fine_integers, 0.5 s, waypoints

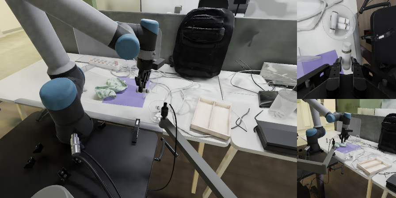R 247 -241 172, -13 10 -99, -97 20 14, 21. Camera -342 -419 596, 76 19 -63, 24 -97 0
24685,-24107,17225,19553,-24041,-2468,2112

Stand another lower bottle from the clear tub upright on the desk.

28387,-389,17015,18204,-21039,4363,21
